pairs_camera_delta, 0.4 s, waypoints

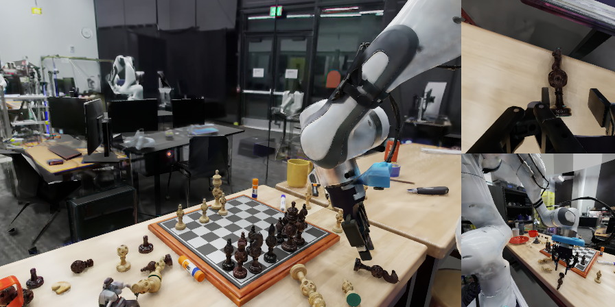R 301 215 634, 35 94 -3, -51 17 -84, 42. Camera 412, 3 -97 -24

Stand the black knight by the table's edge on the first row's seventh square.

position x=+26 y=+45 z=-1 rotation rx=+1.0 ry=-2.2 rz=-1.4 grip=+1
